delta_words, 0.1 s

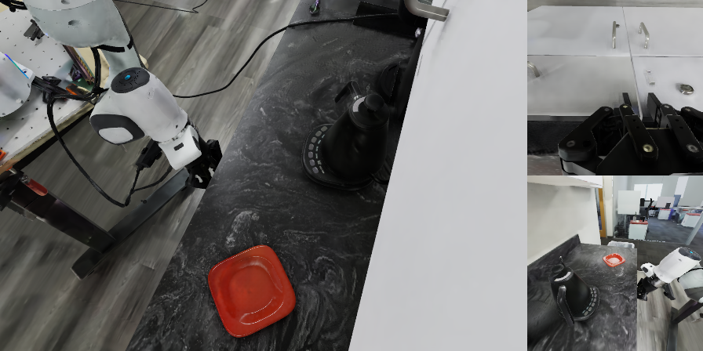R -125 776 372, 36 92 -15, 36 1 93, 30. Camera 714, -1 90 45, 100 1 0

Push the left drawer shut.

R left 12 up 7 away 8 tipaway 1 ccw 1 tipleft 1 open 1
